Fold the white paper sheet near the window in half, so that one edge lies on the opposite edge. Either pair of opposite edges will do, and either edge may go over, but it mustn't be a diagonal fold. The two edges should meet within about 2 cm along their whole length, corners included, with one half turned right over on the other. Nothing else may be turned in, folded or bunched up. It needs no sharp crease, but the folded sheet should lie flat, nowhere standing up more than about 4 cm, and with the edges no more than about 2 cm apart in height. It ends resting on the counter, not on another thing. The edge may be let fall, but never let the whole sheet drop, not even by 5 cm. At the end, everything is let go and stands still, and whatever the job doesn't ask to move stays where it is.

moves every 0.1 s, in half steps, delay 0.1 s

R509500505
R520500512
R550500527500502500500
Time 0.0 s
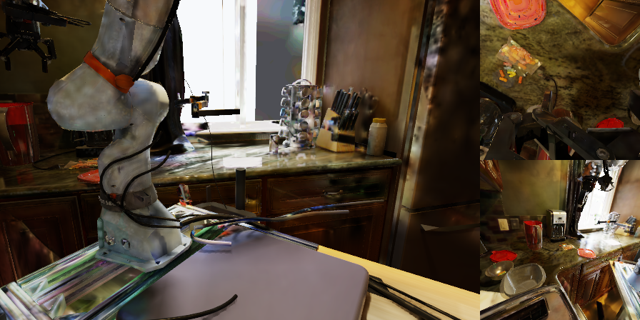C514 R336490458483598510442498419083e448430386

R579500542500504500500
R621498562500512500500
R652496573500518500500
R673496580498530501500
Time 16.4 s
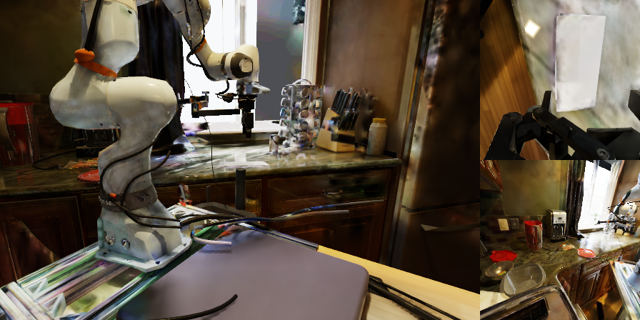C514 R503548517499600501487499599083e436434432

R504506502
R501504502
hold
hold
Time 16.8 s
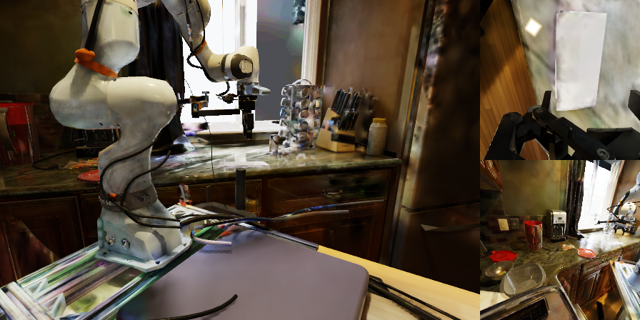C514 R504549518500600500487500599083e436434433

hold
hold
hold
hold
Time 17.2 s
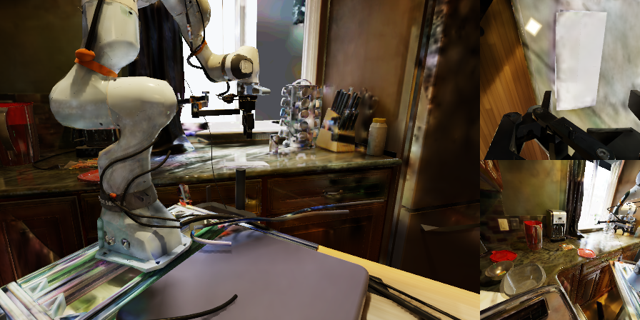C514 R504549518500600500488500599083e436434433

hold
hold
hold
hold
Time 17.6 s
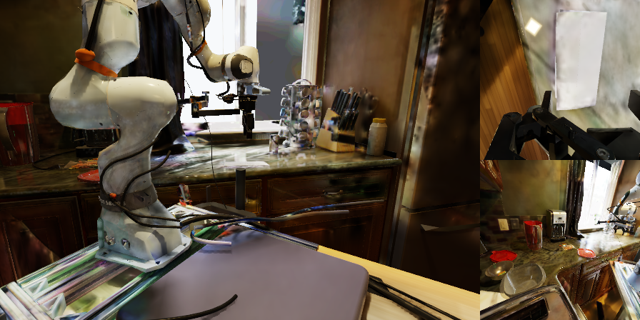C514 R504549518500600500488500599083e436434433

hold
hold
hold
hold
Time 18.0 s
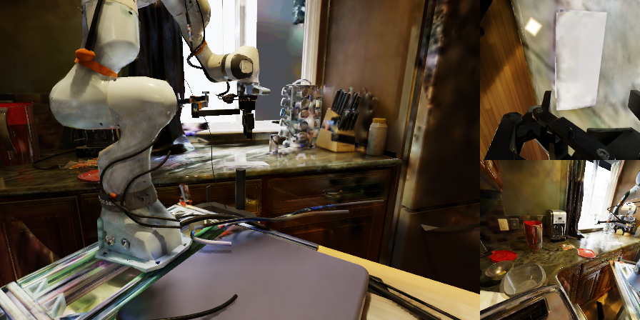C514 R504549518500600500488500599083e436434433

done
